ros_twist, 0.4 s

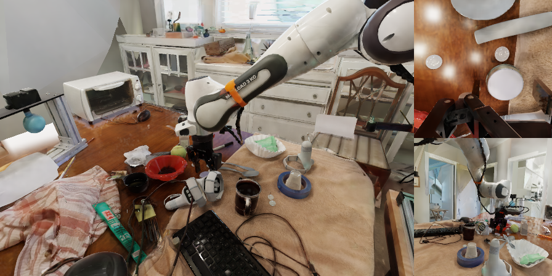R 692 30 17, -10 6 -99, -99 8 10, 62. Camera 362 531 528, 46 -72 -51, -85 -53 -1

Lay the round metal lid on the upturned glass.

twist: {linear: {x: 0.000, y: -0.001, z: -0.002}, angular: {x: 0.00, y: 0.00, z: 0.00}}
gripper: {position: 0.062}
